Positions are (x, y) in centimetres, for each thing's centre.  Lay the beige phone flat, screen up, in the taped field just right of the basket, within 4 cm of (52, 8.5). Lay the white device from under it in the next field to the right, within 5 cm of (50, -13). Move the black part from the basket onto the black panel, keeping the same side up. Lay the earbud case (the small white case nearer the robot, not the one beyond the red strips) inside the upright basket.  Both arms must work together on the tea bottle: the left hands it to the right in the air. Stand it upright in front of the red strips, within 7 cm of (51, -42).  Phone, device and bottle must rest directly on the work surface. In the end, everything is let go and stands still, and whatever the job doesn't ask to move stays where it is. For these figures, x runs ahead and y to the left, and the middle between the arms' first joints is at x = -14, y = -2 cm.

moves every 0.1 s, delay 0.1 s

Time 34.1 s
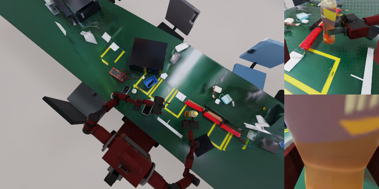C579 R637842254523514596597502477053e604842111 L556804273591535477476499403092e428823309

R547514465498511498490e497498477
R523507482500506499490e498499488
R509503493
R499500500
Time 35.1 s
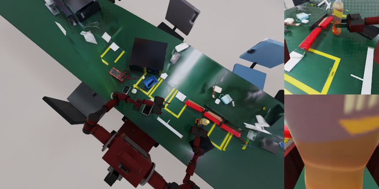C579 R648846245532514594595500468053e604841100 L556804273591535477476499403092e428823309

R501504500
R501504500
R500503500
R500503500
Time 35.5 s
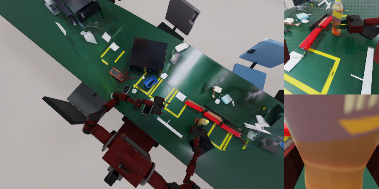C579 R648847245532514594595500468053e604840100 L556804273591535477476499403092e428823309

R500503500500499500490
R500503500
R501502500
R500502500
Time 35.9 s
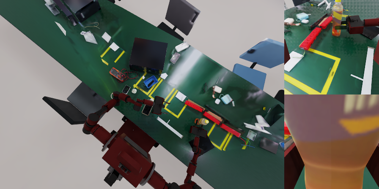C579 R648849245531514594595500468053e606839099 L556804273591535477476499403092e428823309

R500502500
R501502500
R500502500
R500502499
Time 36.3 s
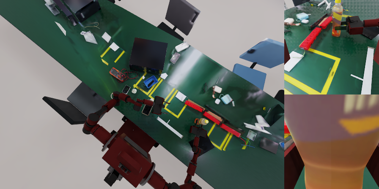C579 R648849245531514594595500468053e607838099 L556804273591535477476499403092e428823309

R500503500
R501503500
hold
hold
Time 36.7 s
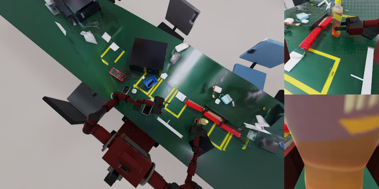C579 R648850245531514594595500469053e607838099 L556804273591535477476499403092e428823309

hold
hold
hold
R500500500499500499540
R500500500499500499540
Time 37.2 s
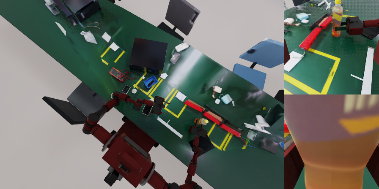C579 R649850245532514594595499468065e607838099 L556804273591535477476499403092e428823309

R499501500500500500527
hold
hold
hold
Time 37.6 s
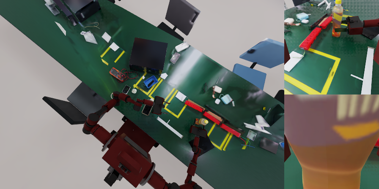C579 R649850245532514594595499468093e607838099 L556804273591535477476499403092e428823309

hold
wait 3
R498496493e498500493
R491486475501500502500e492499475
R485476456e486496456
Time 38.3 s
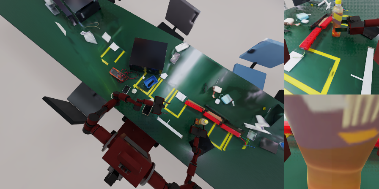C579 R646846241531513594595501468093e605838094 L556804273591535477476499403092e428823309

R484470446e483491448
R486470450e485488452
R490480467499500499500e490490468
R496493486e496495487
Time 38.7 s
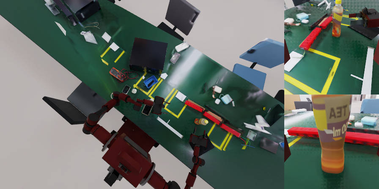C579 R641835222531514594595501468093e600835078 L556804273591535477476499403092e428823309

R499500497
hold
hold
hold
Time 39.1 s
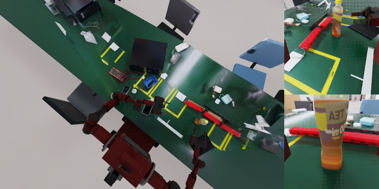C579 R640835222531514594595500468093e599834076 L556804273591535477476499403092e428823309

L500502500499499501500e501501499
L499508500497498504500e503500498
L498515501494496508500e505500497
L496521502492494513500e508499496
L494527502490492516500e511498495
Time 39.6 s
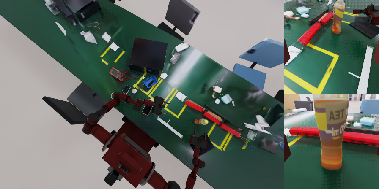C579 R640835222531514594595500468093e599834076 L555809274588543479482489402092e430823308

L491531502488490519500e512498494
L487534502487487521500e514498493
L482534502487485523500e515497492
L477534502487484524500e516497492
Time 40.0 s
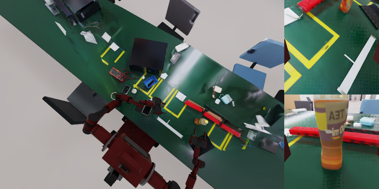C579 R640835222531514594595500468093e599834076 L550824275574566485508469405092e436822305

L473532502488482524500e516497491
L469529502490480525500e517496491
L466524502492479525500e517495491
L464519503494479523500e516495491
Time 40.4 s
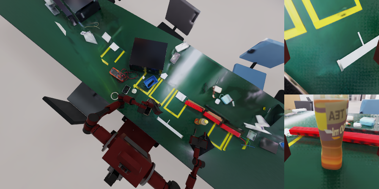C579 R640835222531514594595500468093e599834076 L536836276549587491548465420092e442821301

L462515503496480522500e515496490
L462510503498481521500e515496490
L465505504500482519500e514495491
L468502504501484516500e512496492
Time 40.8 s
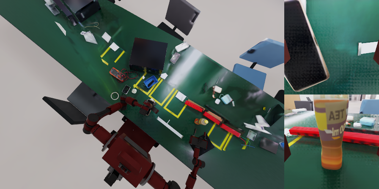C579 R640835222531514594595500468093e599834076 L520841278521598499578483440092e448819297

L472499504502486514500e510496493
L477498504503489511500e508496495
L484498503502492508500e506498496
L491498501501495504500e503499497
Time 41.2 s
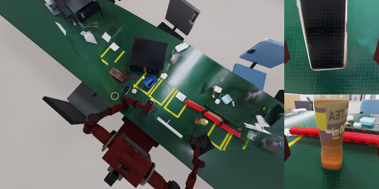C579 R640835222531514594595500468093e599834076 L510841280503600504589499455092e452818295

L497499500e501499499
hold
hold
hold
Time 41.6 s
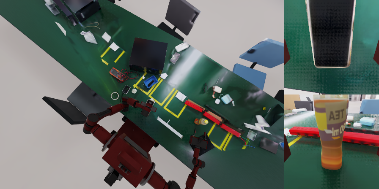C579 R640835222531514594595500468093e599834076 L510840280503600504590500456092e451819294

hold
L500515500e494507500
L501543501500498500500e482521498
L499550501500497501500e479524497
L497527501e489513498
L499506500
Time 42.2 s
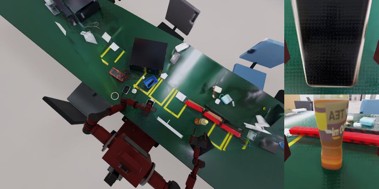C579 R640835222531514594595500468093e599834076 L509855280501600504591501459092e447824294

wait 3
L500502501
L500504501
L500504500
L500504500e501511486
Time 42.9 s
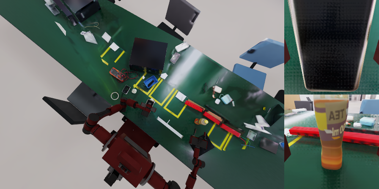C579 R640835222531514594595500468093e599834076 L510856280502600504591500459092e446826293

L500503500e502512484
L500503498
L500503500
L500503500
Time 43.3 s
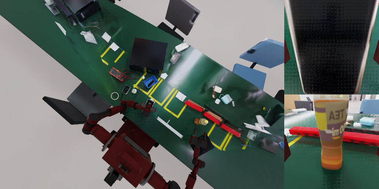C579 R640835222531514594595500468093e599834076 L510857280502600505591500459092e446828289

L500502500e501507489
L500502500e501508487
L501503498
L500503499
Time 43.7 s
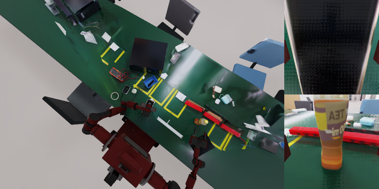C579 R640835222531514594595500468093e599834076 L510858280502600505591500459092e446830287

L500502500
L500502500
L500503500e500506491
L500503500e501507489
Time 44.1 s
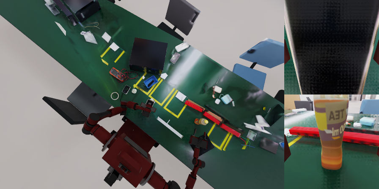C579 R640835222531514594595500468093e599834076 L510859280502600505591500458092e446831286

L501502499
hold
hold
hold
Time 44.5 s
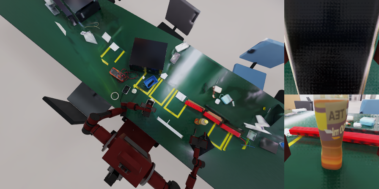C579 R640835222531514594595500468093e599834076 L510860280502600505591500459092e446832284

hold
L500500500500500500460
L500500500500500500460
L500500500500500500460
L500500500500500500460
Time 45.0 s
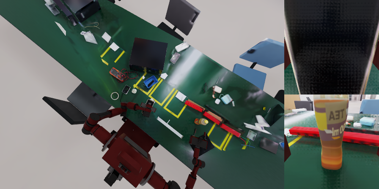C579 R640835222531514594595500468093e599834076 L510860280502600505591500459083e446832284

L500500500500500499460
L500494500
L499488500
L500485500
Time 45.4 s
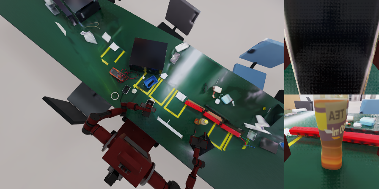C579 R640835222531514594595500468093e599834076 L510858280502600505591500458083e447832284

L501485500
L501488500
L500493500e505499495
L500498500e503501495
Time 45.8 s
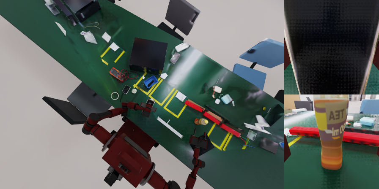C579 R640835222531514594595500468093e599834076 L510853281503600505591500458083e449830284

hold
hold
hold
L502499502e502498500
L509499509e504495501
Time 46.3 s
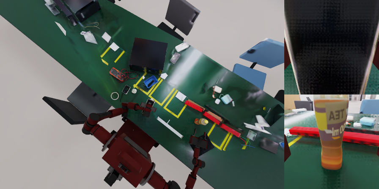C579 R640835222531514594595500468093e599834076 L510853281502600504591500458083e451829283

L518498517e508491501
L526497525501500498490e512487502
L531496533501501497490e514484502
L533496539501502497490e516481502
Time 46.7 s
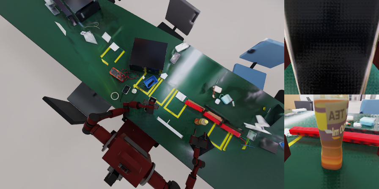C579 R640835222531514594595500468093e599834076 L519852291504600505590499457083e455824283

L534496542501503497490e518477501
L533498543501504498490e520475500
L530500541501506499490e521473499
L526502538501508500490e520472498
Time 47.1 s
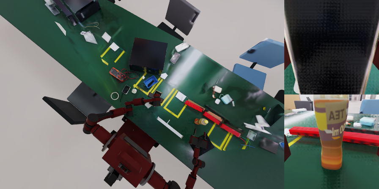C579 R640835222531514594595500468093e599834076 L533852309507600506587497450083e462815283

L523505533501510500490e519471497
L520508525500512501490e518472495
L517511517500513501490e517473494
L515511510500514501490e515475493
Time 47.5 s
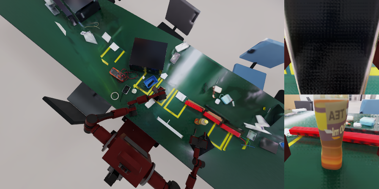C579 R640835222531514594595500468093e599834076 L541857320506600505576499436083e470803282

L512512503500514502490e513476494
L510510498499514502490e511479494
L508509496499512501490e509483494
L506506496500509500490e506489495
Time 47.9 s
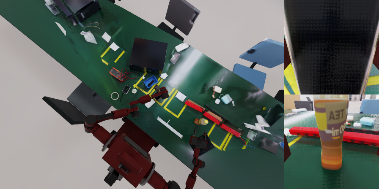C579 R640835222531514594595500468093e599834076 L545862320504600503562500421083e474795279

L504504497500505500490e503494497
L502501499e501496500
hold
hold
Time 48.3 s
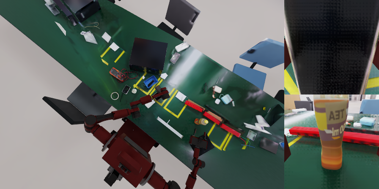C579 R640835222531514594595500468093e599834076 L546863319504600502558500419083e475793278

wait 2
L500502500
L500503500
L500504500
L500504500
L500503500
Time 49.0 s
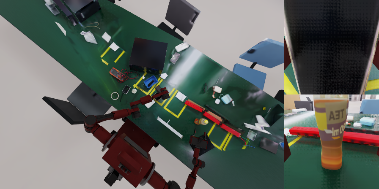C579 R640835222531514594595500468093e599834076 L546865319504600502558499419083e475793278

L500503500
L500502500
L500502500
L500503500
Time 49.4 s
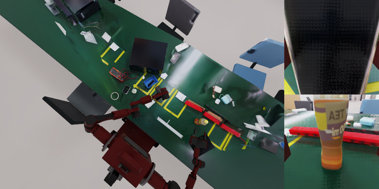C579 R640835222531514594595500468093e599834076 L546865319504600502558499418083e475794278

L500503500
L500502500
L500502500
L500503500
